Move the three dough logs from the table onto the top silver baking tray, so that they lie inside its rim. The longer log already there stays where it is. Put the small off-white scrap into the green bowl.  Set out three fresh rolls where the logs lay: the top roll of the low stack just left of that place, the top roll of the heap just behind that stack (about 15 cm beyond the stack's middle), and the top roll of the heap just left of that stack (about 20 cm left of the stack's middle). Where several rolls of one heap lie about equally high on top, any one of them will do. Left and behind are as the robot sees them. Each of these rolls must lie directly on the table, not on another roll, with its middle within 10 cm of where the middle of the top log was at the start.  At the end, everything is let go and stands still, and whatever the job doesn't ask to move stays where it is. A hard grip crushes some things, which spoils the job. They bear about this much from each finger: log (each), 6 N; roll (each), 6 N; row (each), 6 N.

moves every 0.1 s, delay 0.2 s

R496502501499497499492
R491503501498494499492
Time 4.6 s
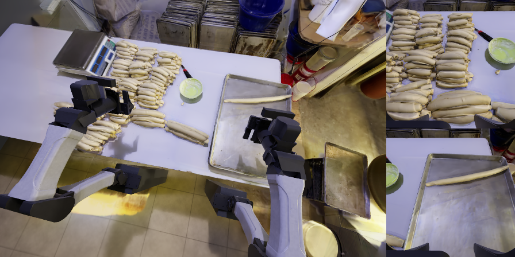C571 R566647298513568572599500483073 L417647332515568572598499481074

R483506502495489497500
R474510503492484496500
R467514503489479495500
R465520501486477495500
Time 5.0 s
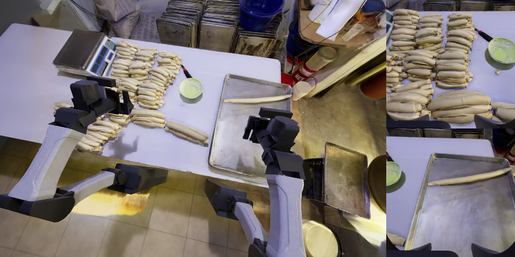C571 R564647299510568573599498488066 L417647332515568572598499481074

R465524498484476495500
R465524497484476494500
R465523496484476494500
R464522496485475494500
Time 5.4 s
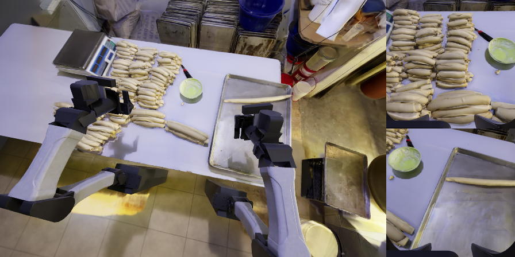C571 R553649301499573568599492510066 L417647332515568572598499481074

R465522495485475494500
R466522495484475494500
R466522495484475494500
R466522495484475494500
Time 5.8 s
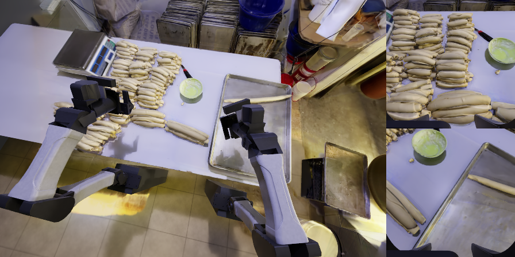C571 R542653303488581558593489535066 L417647332515568572598499481074

R466522493484475493500
R466522492484475493500
R467522492484475493500
R468522492484475493500
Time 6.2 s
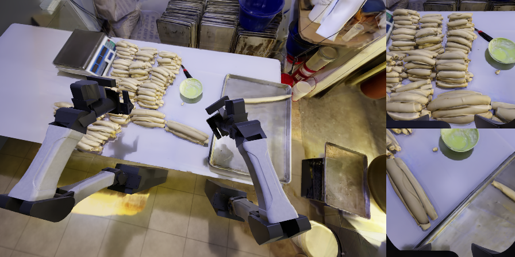C571 R531657304481587545581488557066 L417647332515568572598499481074

R469522492484476493500
R472521491485477494500
R480518490487482495500
R484516489488485495500
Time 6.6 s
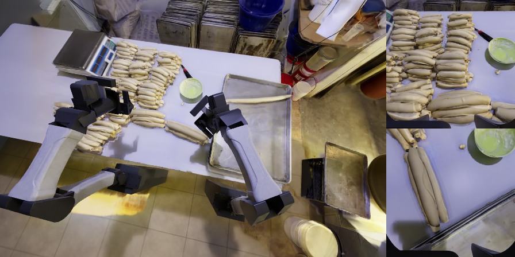C571 R520661306477592531564491576066 L417647332515568572598499481074

R487514490489487495500
R487513492489488496500
R488514491490489496500
R491514490490491497500
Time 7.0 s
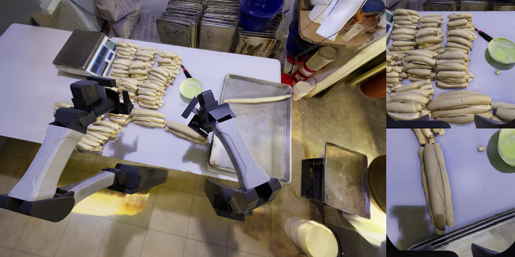C571 R514663306477595521552493585066 L417647332515568572598499481074

R493514490491491497500
R492513492491492497500
R491513493491492497500
R492512493492493497500
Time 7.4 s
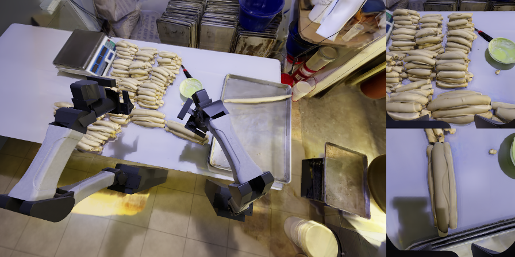C571 R511664306478596516545496589066 L417647332515568572598499481074

R495512491492494498500
R498510490493496498500
R499510492494497499500
R499510493494498499500
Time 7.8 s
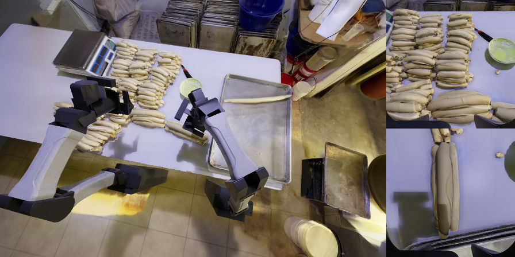C571 R509665306478597512541497591066 L417647332515568572598499481074

R499510493494498499500
R499509494495499499500
R499506496497499499500
R499502497
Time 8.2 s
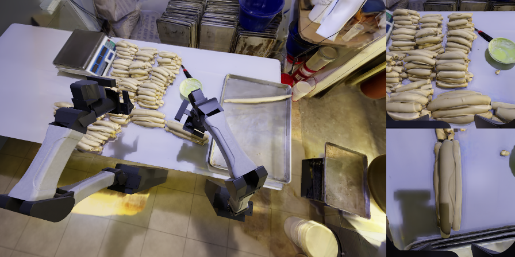C571 R509666305479597509539500592066 L417647332515568572598499481074

hold
hold
hold
hold
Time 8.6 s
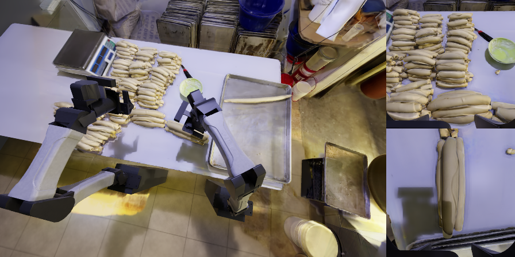C571 R509667304479598507538502592066 L417647332515568572598499481074

R492508503
R484516507501501501500
R475525511502501501500
R469532515503502502500
R468535517504503502500
R468535519505504502500
R470533520505504503500
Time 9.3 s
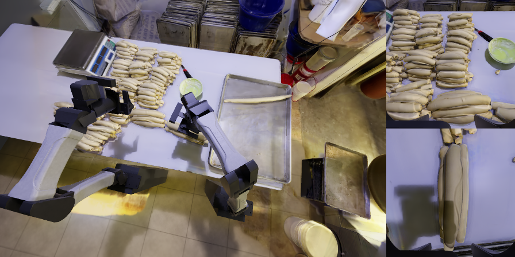C571 R502674305478597507536502593066 L417647332515568572598499481074

R474531520506504502500
R481525517505504502500
R488523513503504500500
R493521510501504499500
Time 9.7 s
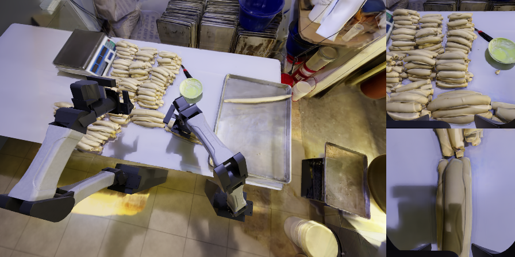C571 R492683309476597509537501593066 L417647332515568572598499481074

R496521508500503498500
R497516506500503498500
R498512506501503498500
R499509506501502498500
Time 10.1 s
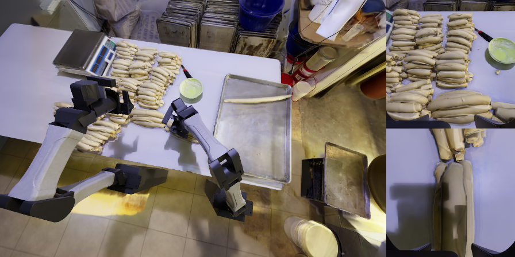C571 R490690310476597508538502593066 L417647332515568572598499481074

R499509506501502498500
R500511506500502498500
R500511506500502498500
R499509506
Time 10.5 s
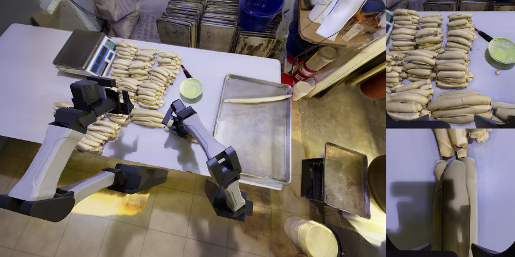C571 R490693309477597506538503592066 L417647332515568572598499481074

R499504507502502499500
R500503507502502499500
R499503507502502499500
R499503507502502499500
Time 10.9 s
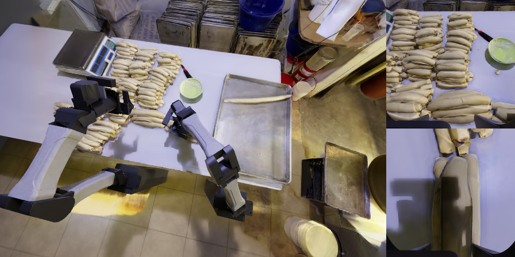C571 R490695309478598504538504592066 L417647332515568572598499481074

R500503507502502499500
R500503507503502499500
R499503507502502499500
R499503506
R499503506
R500503505
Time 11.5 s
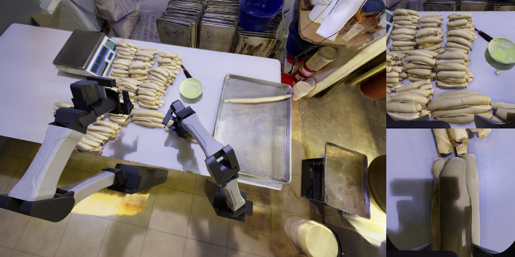C571 R490695309479598505540504592066 L417647332515568572598499481074

R500502505
R499502505
R499502505502499500480
R499502505502499500480
R499502501501499501492
R498501500
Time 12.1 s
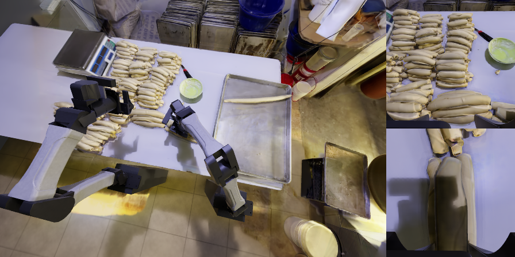C571 R490695311481598507541502591051 L417647332515568572598499481074

R498501500
R498501500
R499501500
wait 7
R499501500500499501495
R499501500500499501495
R500492500500499501495
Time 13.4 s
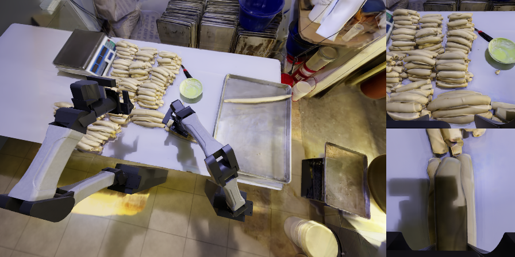C571 R490695311481598507541502591048 L417647332515568572598499481074

R501484499500499501508
R501472499
R501461498
R502448498
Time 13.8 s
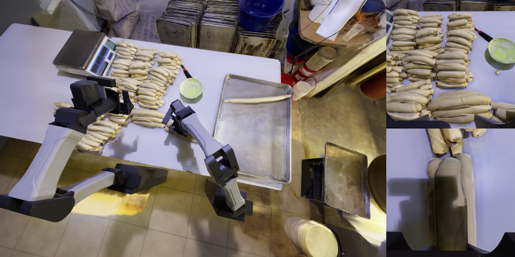C571 R490695311481598507540502591047 L417647332515568572598499481074

R505439492
R520446488497501499500
R534458484495502498500
R549473481494503496500
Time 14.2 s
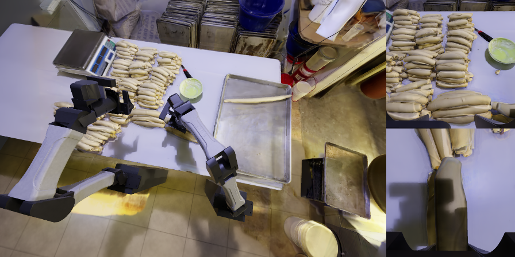C571 R487684316477597512539497592047 L417647332515568572598499481074

R557474482495503497500
R556471484498502499500
R551466488502501501500
R547465492504500502500
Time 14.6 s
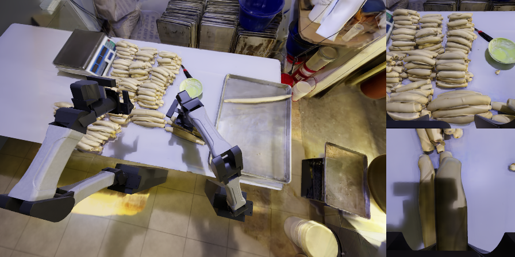C571 R500684315482598508542500591047 L417647332515568572598499481074

R544467494505500502500
R543469495504500502500
R543472494504500502500
R543472493503500502500
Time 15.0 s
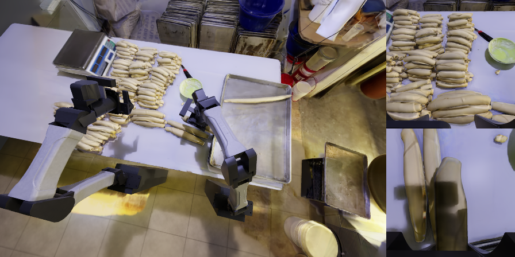C571 R515682316483598510544499590047 L417647332515568572598499481074

R543472492503500502500
R542471492504500502500
R542472492504500502500
R541472491504500502500
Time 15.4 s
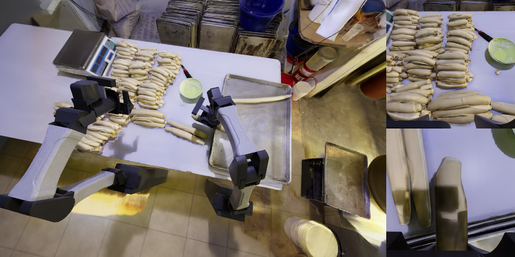C571 R530682318483598512546497589047 L417647332515568572598499481074

R540472492504500502500
R540473492504500502500
R540473491504499502500
R539473491504499502500
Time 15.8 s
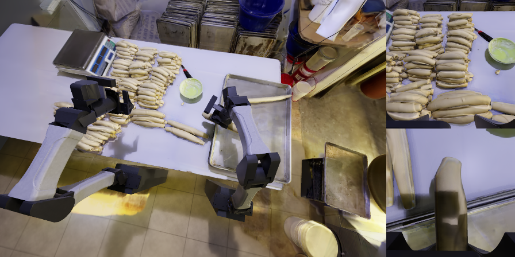C571 R544682320484598514548495588047 L417647332515568572598499481074

R539473491504499502500
R538473492504499502500
R537472493504500502500
R537473494504500502500
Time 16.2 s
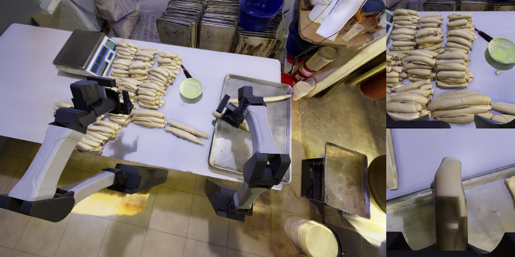C571 R559682321484597517549493587047 L417647332515568572598499481074

R537473496504500501500
R533484495501499502500
R528495493498499503500
R515499490496499503500
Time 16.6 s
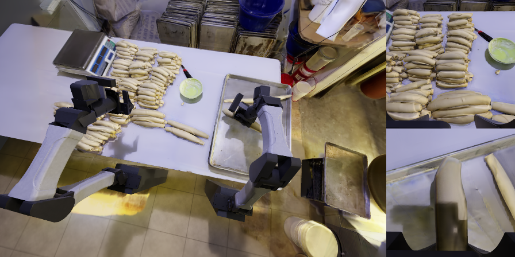C571 R573679323485596523551488585047 L417647332515568572598499481074

R504503487493499504500
R497502488493499505500
R495501489493499505500
R495496489494499505500
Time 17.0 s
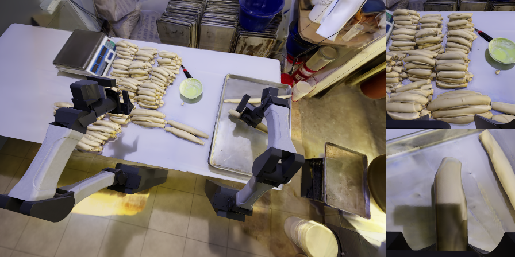C571 R581685323485597520551491585047 L417647332515568572598499481074

R494493488495500504500
R494490488496500504500
R494489489496501504500
R494491488495501504500
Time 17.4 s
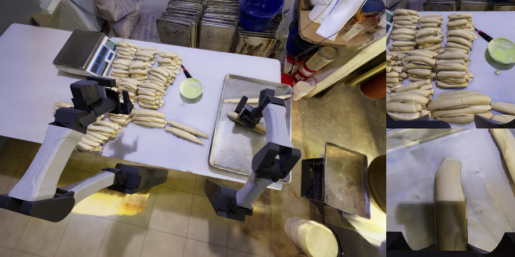C571 R581690323483597515550496587047 L417647332515568572598499481074

R494493488495501504500
R494493488495501504500
R494495488495501504500
R494495488495501504500
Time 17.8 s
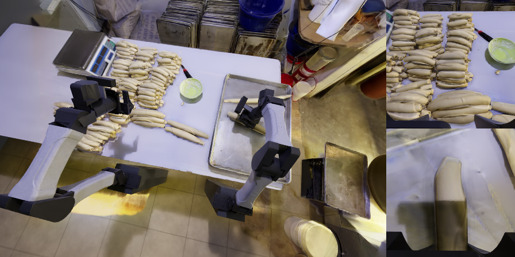C571 R581691323482597514550497587047 L417647332515568572598499481074

R494495487495501504500
R494495487495501504500
R494495487495501504500
R494495487495501504500
R494495488495501504500
R494495488495501504500
R494495488495501503500
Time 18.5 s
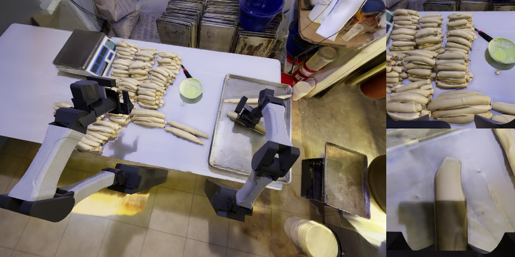C571 R581691323482597513550498587047 L417647332515568572598499481074

R494495488496501503500
R495495490497501502500
R498495494
R500495497
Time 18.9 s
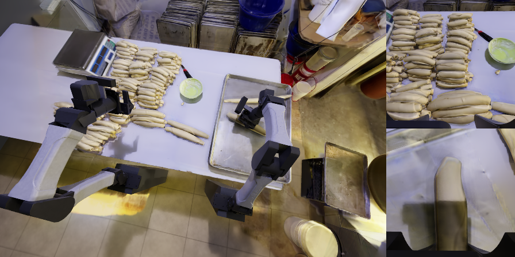C571 R580691321479597510550502587047 L417647332515568572598499481074

R501495501
R503495503
R503496504503500498500
R503496504503500498500
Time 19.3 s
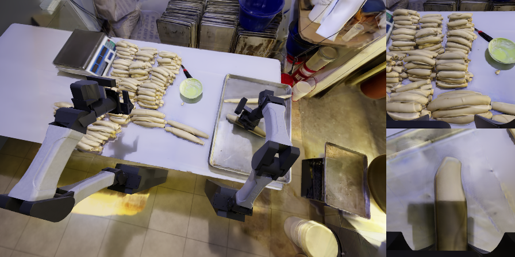C571 R579691319478597507550506586047 L417647332515568572598499481074

R503496504
R502496504
R503496504
R502496504
R502496502
R501497500
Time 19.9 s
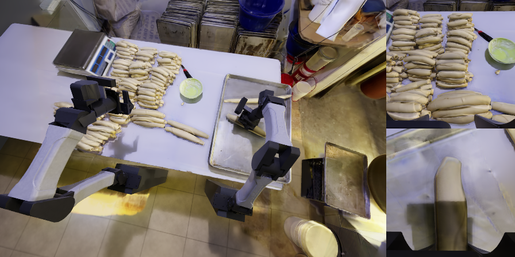C571 R579691319478597508550504586047 L417647332515568572598499481074

R500498498
R500500498
R499500498
R499501498
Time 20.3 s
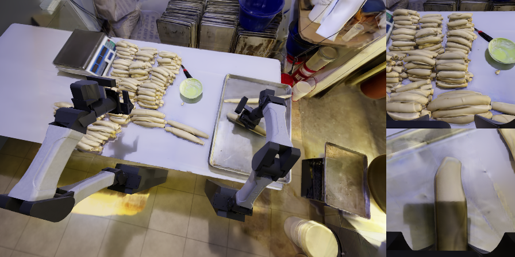C571 R579690320479597510550502586047 L417647332515568572598499481074

R499501498499500501514
R499501498499500501512
R499501498498500501507
R499503498
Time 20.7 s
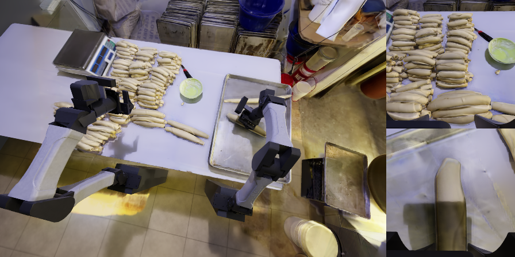C571 R580690320479597510550501586057 L417647332515568572598499481074

R499504499
R500504501
R500504502
R500493502503500499500
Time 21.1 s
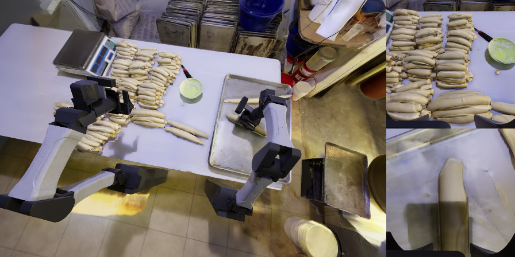C571 R579689319479597509550502586060 L417647332515568572598499481074

R499482502506499498500
R491473501508499498500
R483464499511499497500
R471470495509498498500
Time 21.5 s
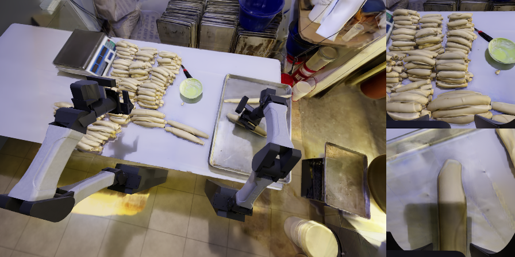C571 R579687320480597511550501586060 L417647332515568572598499481074

R461482493506497499500
R456495492502497500495
R457504490500497501495
R459505490500498501495
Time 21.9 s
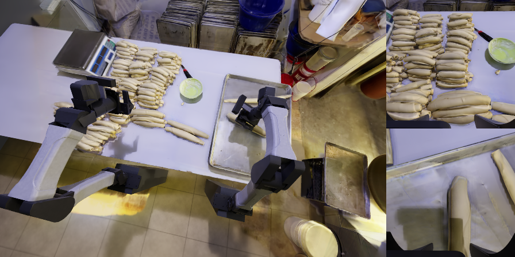C571 R571678318481596518548493588059 L417647332515568572598499481074

R460502490501499500495
R459499491503499500495
R458498491503499500495
R459499491503499500495
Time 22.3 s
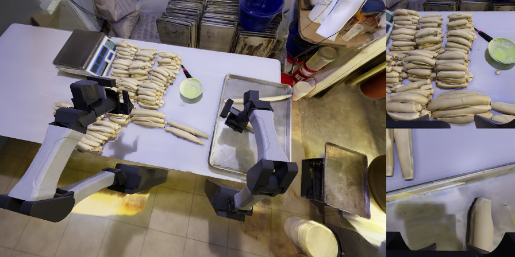C571 R557680313478597514544497590048 L417647332515568572598499481074

R460500491502499500495
R460501490502500500495
R460501489502500500495
R460501489502500500495
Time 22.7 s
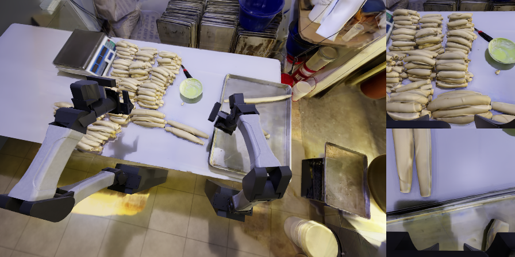C571 R543680310477597513541497591040 L417647332515568572598499481074

R460501490502500501495
R460503492502500501495
R460505492501500501495
R460508495501500501495
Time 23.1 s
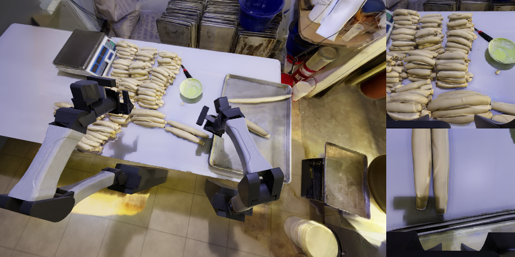C571 R529681306476596512538498593028 L417647332515568572598499481074

R461512498501500500495
R474512500501501500495
R478517504500502499495
R480519506500502499495
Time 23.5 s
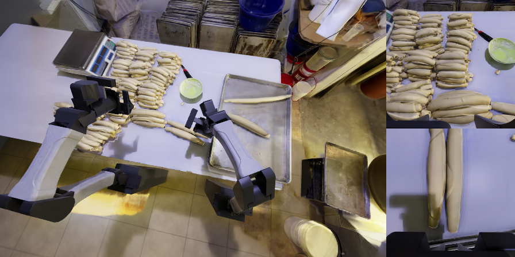C571 R516681304474596512535497594021 L417647332515568572598499481074

R479520507500502499495
R482515507501501499495
R483510509502501500495
R486508510502501500495
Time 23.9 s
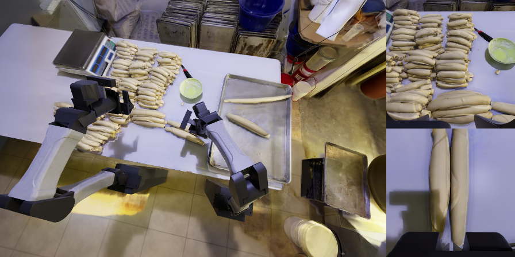C571 R511686304476596511536499593005 L417647332515568572598499481074

R487509511
R488511509
R489511507
R490511506
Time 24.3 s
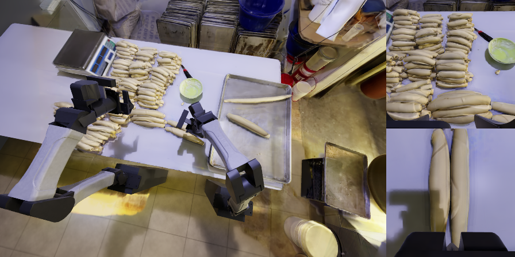C571 R507687305475596511536498593000 L417647332515568572598499481074

R489510506502500500509
R490509506
R492507506
R495507505
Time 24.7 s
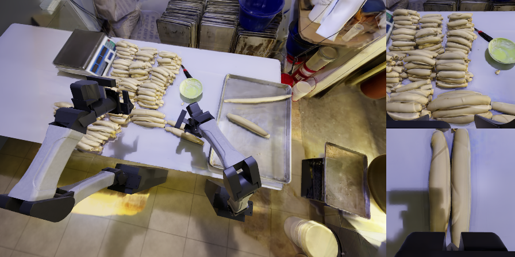C571 R505689306475596511536499593000 L417647332515568572598499481074

R497507504
R497506504
R497506504
R497506503
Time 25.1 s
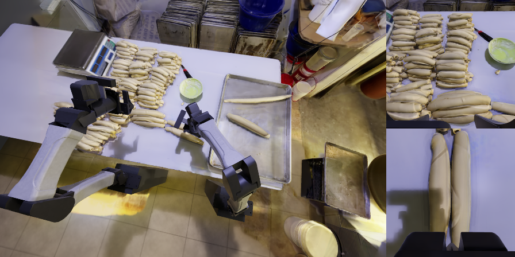C571 R504690306475596512536498593000 L417647332515568572598499481074

R498503502
R498501501
hold
hold
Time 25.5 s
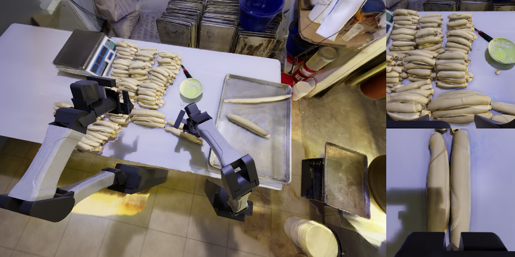C571 R503691307475596512536497593000 L417647332515568572598499481074

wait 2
R502509498497500499490
R503518497495501498500
R504526495493501496500
R505530493492501496500
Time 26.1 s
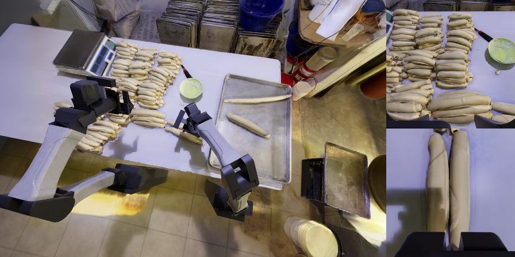C571 R503692307476596512536497593000 L417647332515568572598499481074

R504520495494500497500
R503510497497500499500
R502503499499500499540
R502501500499500500540
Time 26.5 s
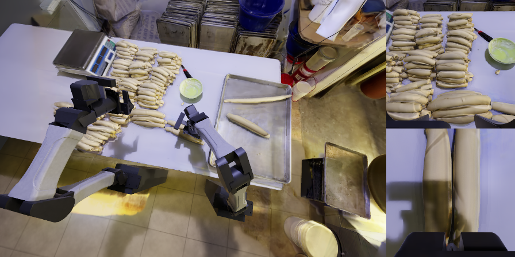C571 R504700306479598505537503593000 L417647332515568572598499481074

R502501499499500500537
R501502498499500500516
R501504495
R501503496
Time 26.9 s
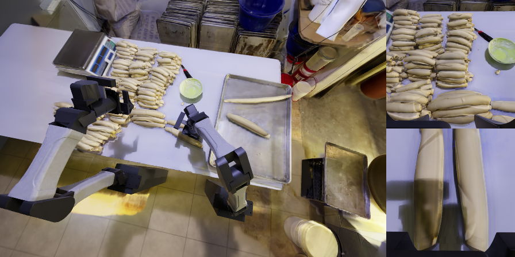C571 R504699307480598507537501593041 L417647332515568572598499481074

R501503496
R501494496
R501484496
R497476500499499501500
R493469505499498501500
R485474517502496502517
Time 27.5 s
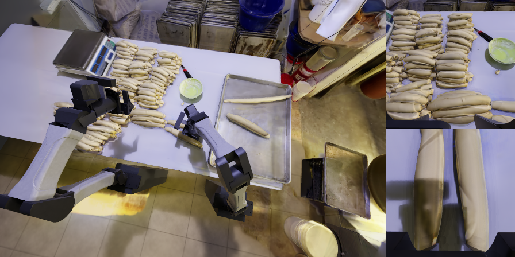C571 R504699306480598506537502593042 L417647332515568572598499481074

R479485524503494502517
R484496515502495500508
R485501511500494500500
R487499510501494500500
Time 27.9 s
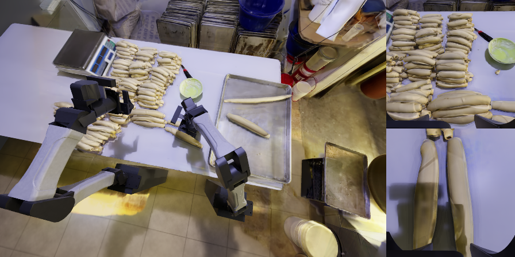C571 R500692313477597509535500594061 L417647332515568572598499481074

R485495516503495501500
R488493514503496501500
R489494511502496501500
R491495509502496500500
